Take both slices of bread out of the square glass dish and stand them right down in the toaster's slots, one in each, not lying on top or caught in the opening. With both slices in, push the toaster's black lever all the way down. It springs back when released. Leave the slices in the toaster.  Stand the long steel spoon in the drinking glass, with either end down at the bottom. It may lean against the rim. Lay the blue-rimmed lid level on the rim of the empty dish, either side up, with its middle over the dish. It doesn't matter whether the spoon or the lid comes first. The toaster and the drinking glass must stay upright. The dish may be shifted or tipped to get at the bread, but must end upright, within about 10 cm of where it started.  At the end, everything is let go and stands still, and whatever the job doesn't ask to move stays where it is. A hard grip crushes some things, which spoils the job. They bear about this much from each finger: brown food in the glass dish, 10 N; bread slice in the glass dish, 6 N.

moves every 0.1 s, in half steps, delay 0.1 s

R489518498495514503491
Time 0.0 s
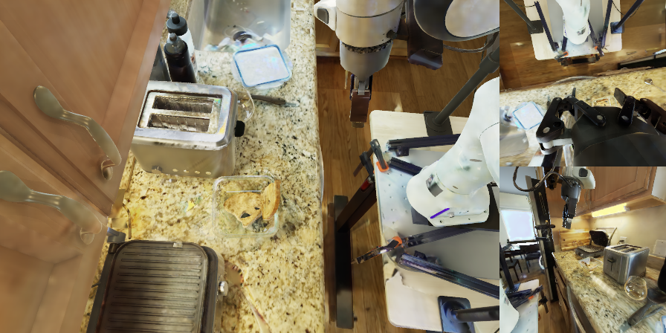C563 R554626342522597490477496403087e656556333

R478534496491528508491
R467550494486540512483
R464558493483546514491
R464560493482548512484
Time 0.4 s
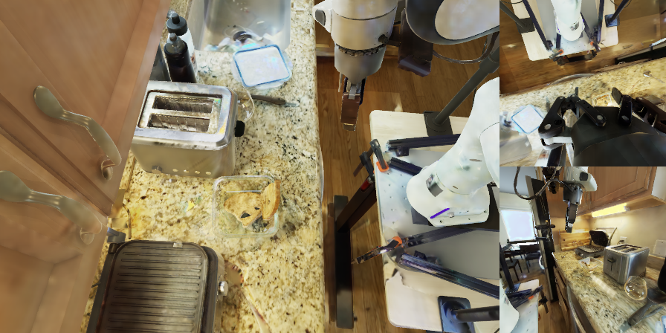C563 R549632342516597484464490407071e656556333

R464558493480550514492
R463558492480550514485
R463556492483550514492
R464556493483550514488
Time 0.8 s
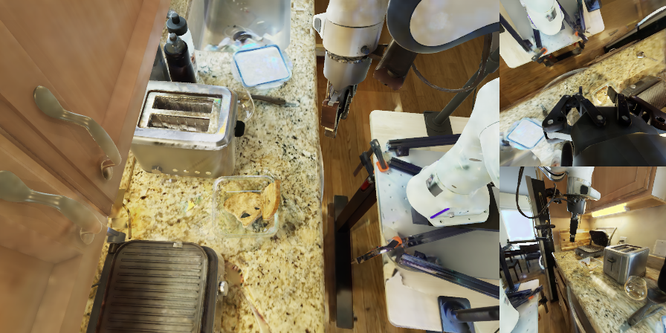C563 R543641341504596472445479419055e656556332

R464554493483552514495
R464554493483552514492
R465554495483552514500
R467552494483550514495
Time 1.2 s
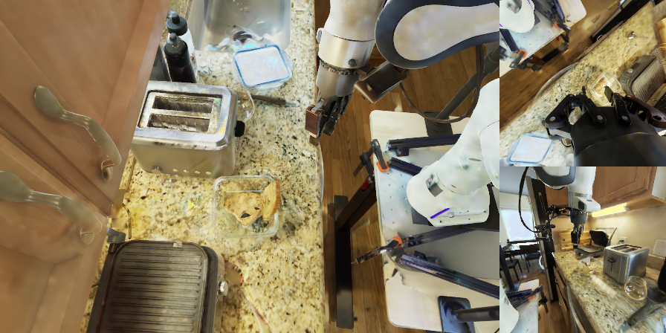C563 R537649340490593466429469436047e656556332

R468552495483550514500
R466552497482550512500
R466552497482550512500
R464554493482550512500
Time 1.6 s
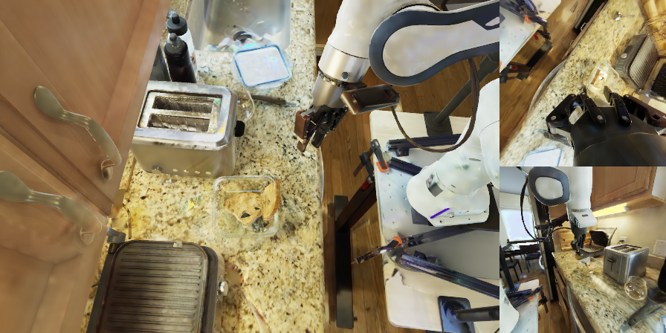C563 R532657340474589462419458458045e655556332

R463556492482550512500
R462556490482548512500
R463556492484548511500
R475540495488532508500
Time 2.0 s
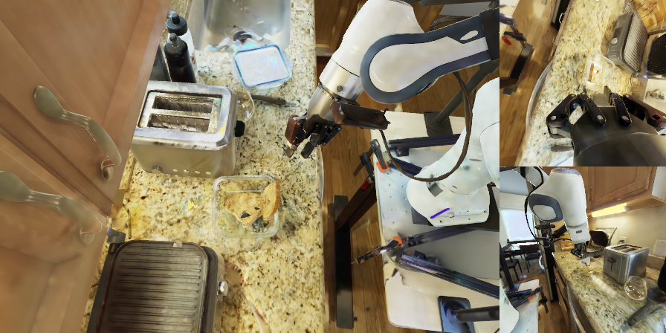C563 R526666338458583463415450484045e652555334

R486524500493518505500
R492508503497506502500
R493496505
R494492502
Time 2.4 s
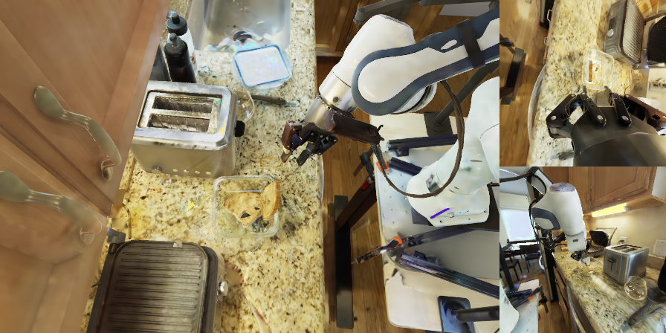C563 R525670338455582464414449491045e649554337

R493492500
R493492500
R494492499
R496494498
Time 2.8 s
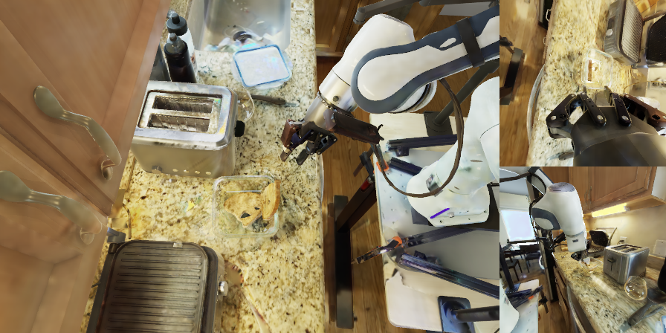C563 R525669339454581464415448491045e649554337

R497494499
R499496498
hold
hold
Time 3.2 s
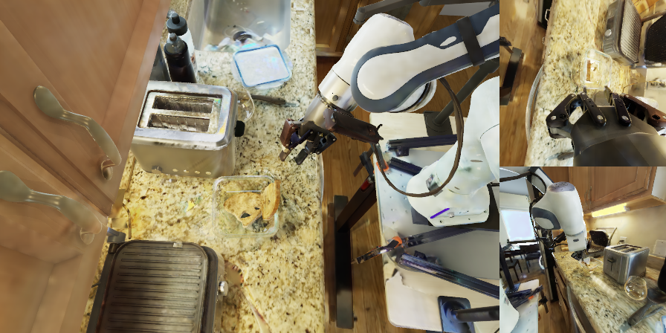C563 R524669338454581464415448491045e648554337

hold
R494520487500502500500
R487540475500506500500
R482562464502506499500
R483582461504506495500
R485588467504504492500
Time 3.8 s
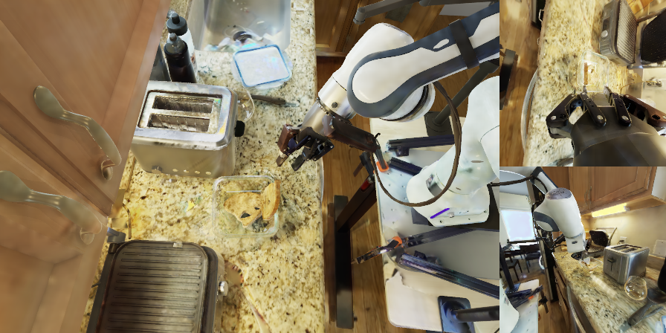C563 R522672333450579464417445495045e644554338

R477582474504504492500
R470566484504502495500
R467556491
R468548495
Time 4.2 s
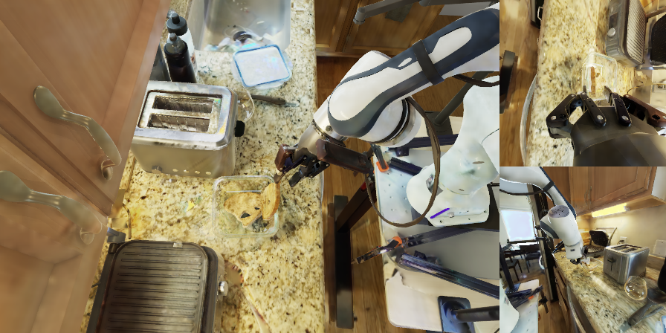C563 R520681328451580465416446496045e632553338

R471546496
R477534499
R484526501
R491518504
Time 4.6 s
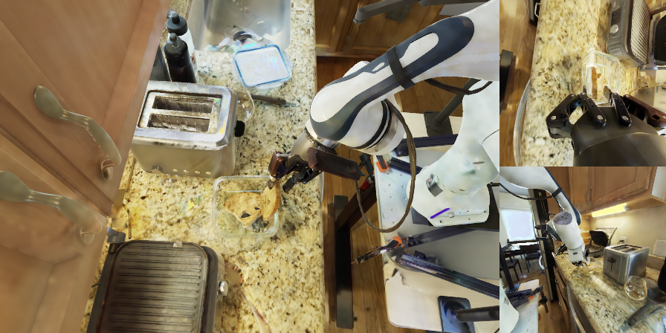C563 R517686327451580465416447496045e625553337

R493512505
R496510505
R498510504
R498510504
R497510502
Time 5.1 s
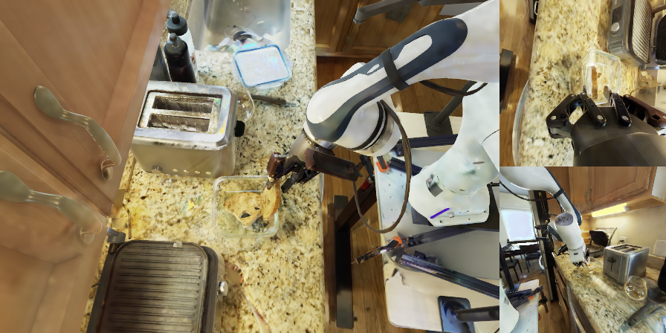C563 R517686328451581466415447495045e623553337

R498508501
R498504501
hold
hold
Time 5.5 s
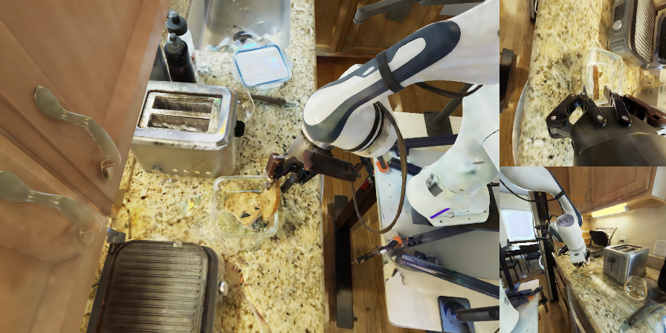C563 R516688328452581466415448495045e622553336

hold
hold
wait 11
R502496499500500500467
R502496499500500500467
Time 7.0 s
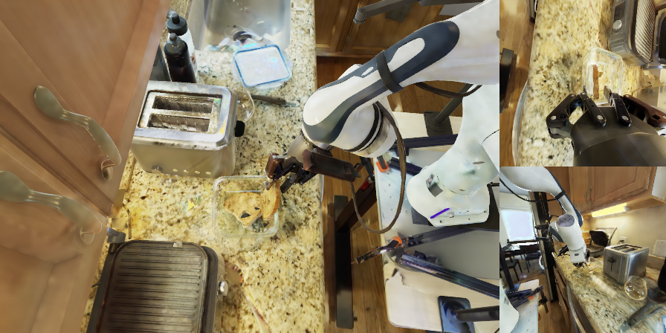C563 R516688328452581466415448495045e621553336

R502496499500500500467
R502496499500500500482
hold
hold
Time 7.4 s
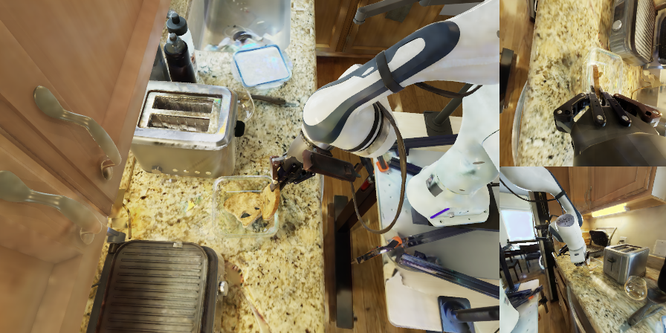C563 R516687328452581466415448495012e622553336

hold
hold
R504502499
R504502499
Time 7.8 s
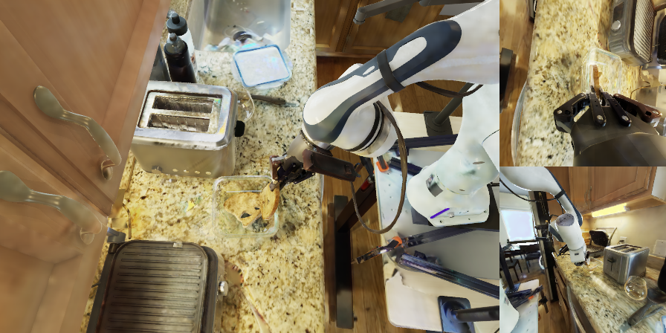C563 R516687328452581466415447495012e622553336

R504502499
R504502499
R504502499
hold
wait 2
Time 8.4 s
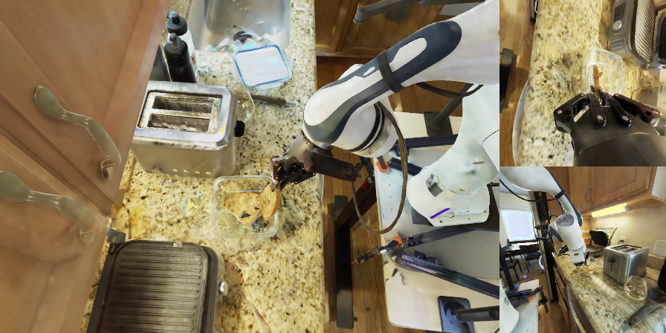C563 R516687328452581466415448495012e622553337

R509480506
R517462510
R514428510507492503500
R510402508515486507500
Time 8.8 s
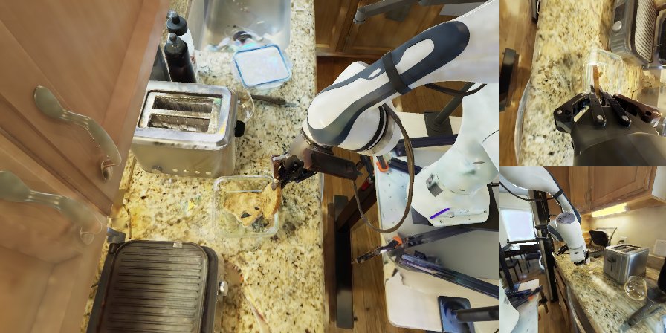C563 R517684329454583467414449493012e627553337

R497380507521480512500
R491370504526476513500
R479376512529472514500
R470384520532470512500
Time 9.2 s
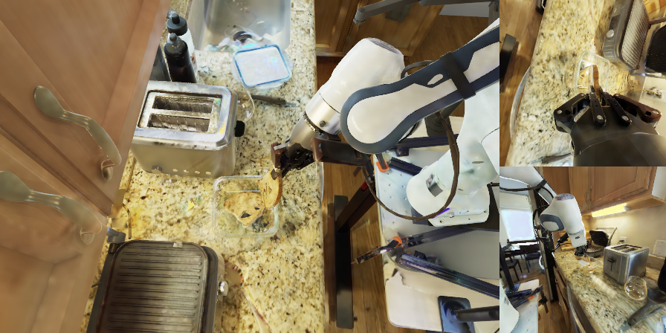C563 R515666329452584473419446475012e642553337

R460394530536468509500
R446398535537466508500
R436400537537466508500
R430400536536464507500
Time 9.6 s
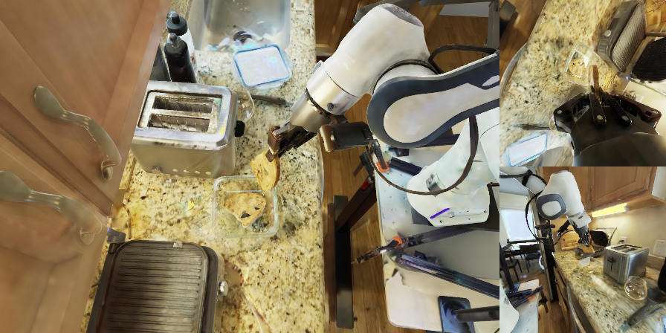C563 R510649333450585482429448452012e651555333

R427408538536464507500
R423414541539460507500
R417432545541460506500
R409448548542460505500
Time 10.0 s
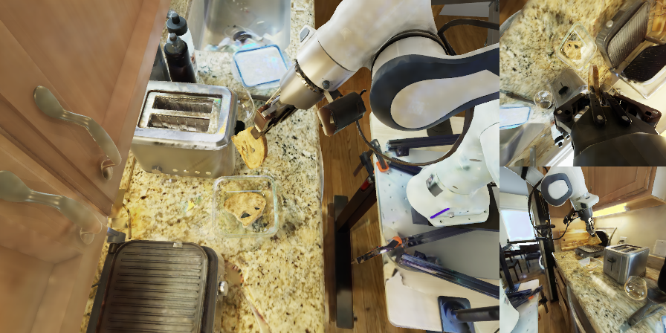C563 R503635337446584490441454434012e650555331

R398470553541460503500
R386488557540460502500
R373506563541460503500
R365520569541460503500
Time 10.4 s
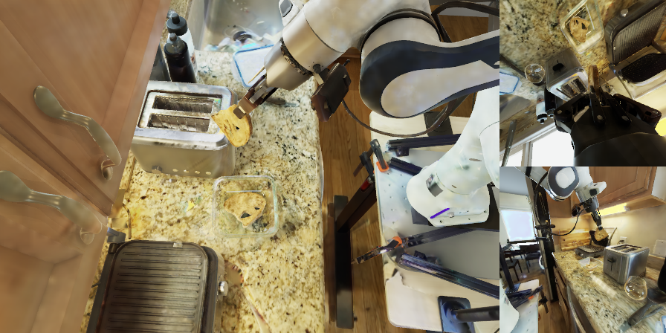C563 R492626344442582499459469414012e643554331

R360532572542460505500
R357540574542460505500
R356544577542460505500
R357546579542460505500
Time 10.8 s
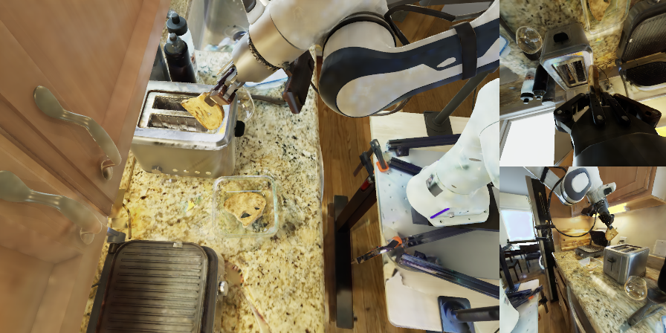C563 R477627352438578505477487404012e629553334

R389540562530472501500
R420536546518482498500
R448528531509490496500
R465522524505494497500
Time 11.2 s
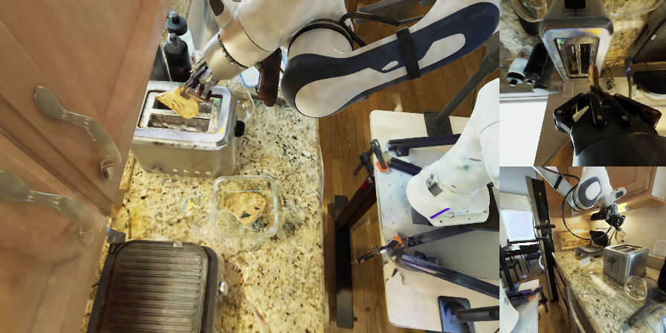C563 R466630357435576507487498401012e619554337

R473520521503496498500
R476522521502496496500
R476524519
R479522515
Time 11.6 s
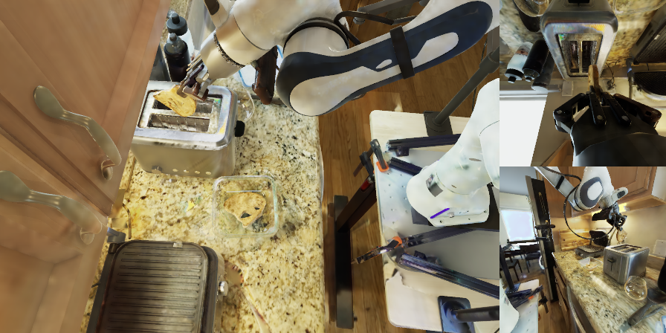C563 R465630359435576507489500401012e616554337

R486518507
R493508500
R501500494
R505494494
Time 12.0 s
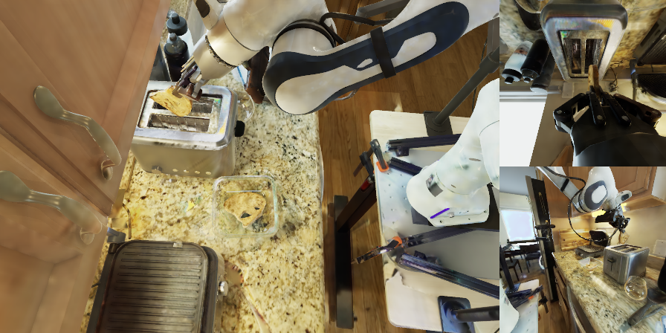C563 R462633361436577507489500401012e612555338

R510494493
R510496493
R510496493
R510496493
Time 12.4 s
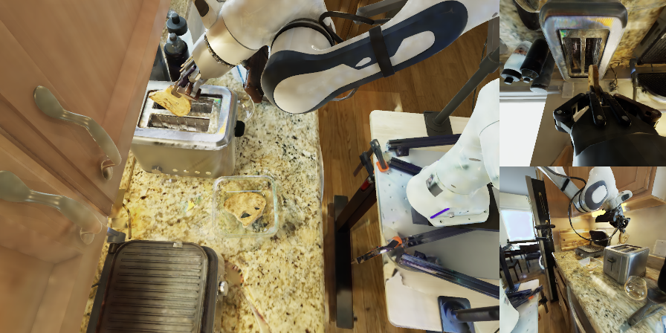C563 R462633360436577507489500401012e612555338

R510496493
R509496496
R508498497
R507502500
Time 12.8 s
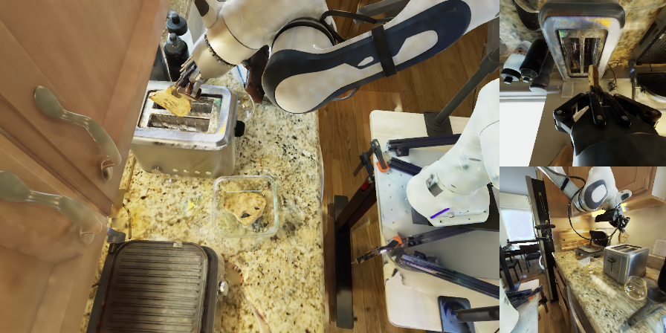C563 R462632360436577506489499401012e613555338

R507504500
R506506501
R504504499
hold
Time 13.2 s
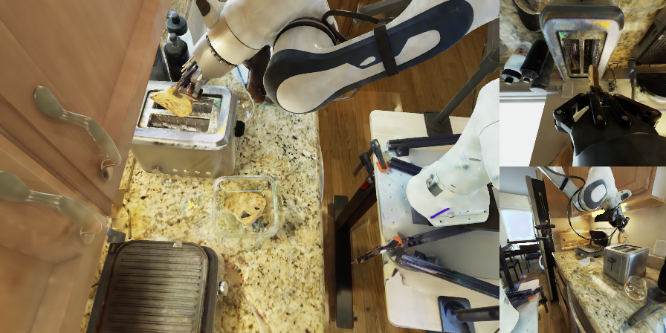C563 R463633360437577506489499401012e613555338

hold
hold
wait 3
R493510505
R490520507501498502500
